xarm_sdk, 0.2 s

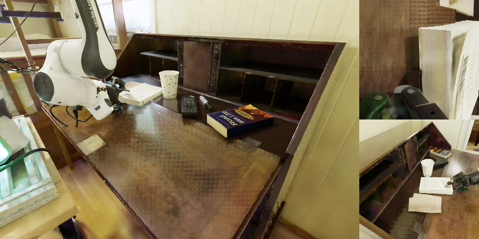R 415 11 15, 80 43 -41, 41 12 91, 52. Camera 88 -655 286, 61 63 -48, 72 -70 0
arm.set_servo_cartesian([414.7, 10.6, 14.6, 114.6, -4.5, 116.0])
arm.set_gripper_position(504)

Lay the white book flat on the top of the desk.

arm.set_servo_cartesian([414.8, 9.2, 12.0, 114.6, -4.5, 115.9])
arm.set_gripper_position(464)
